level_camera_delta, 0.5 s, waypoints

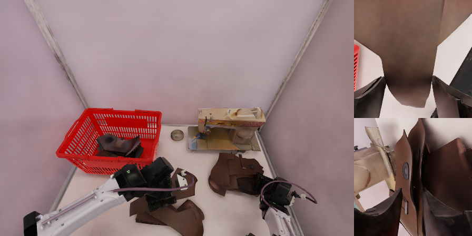R 406 792 373, 35 56 75, -22 83 -52, 25. L -68 679 244, 37 91 20, 25 11 -96, 61. Camera 878, 0 71 71, 100 0 0

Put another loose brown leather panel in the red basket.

R509502520501501498501 L455399555480435460485
